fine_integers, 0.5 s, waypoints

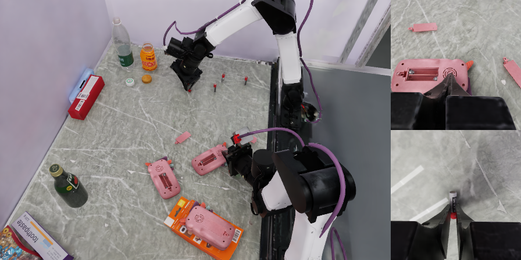R 394 -332 18, 35 -24 -91, -56 -83 1, 9. L 211 -43 49, 66 -72 -23, -74 -68 0, 0. Camera 216 461 850, 10 -58 -81, -98 -19 1
39445,-33179,1845,28181,-8547,6249,928,21149,-4287,4916,19520,-8567,15471,0

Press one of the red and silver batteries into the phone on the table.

35739,-26694,5303,30225,-3487,4635,0,20555,-3722,3179,19657,-8484,15407,0
